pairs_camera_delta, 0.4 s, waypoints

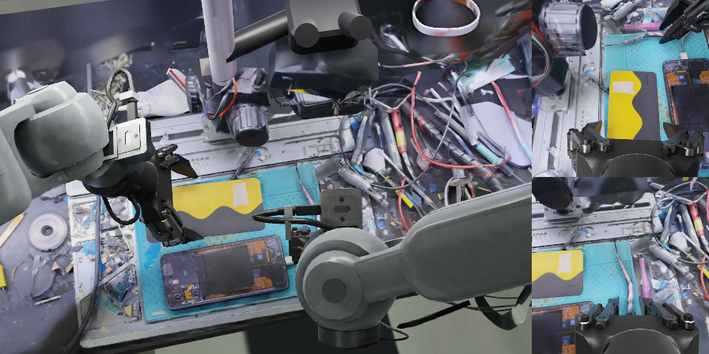R 70 73 991, -3 -7 100, 100 -5 3, 30. L -93 40 1006, 45 28 85, 12 92 -36, 89. Camera 955, 0 -40 -92

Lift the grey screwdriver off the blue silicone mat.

R: position x=+0 y=+3 z=+7 rotation rx=+0.0 ry=+0.0 rz=-0.1 grip=-1 | L: position x=-1 y=+5 z=+8 rotation rx=-0.1 ry=-0.1 rz=+0.0
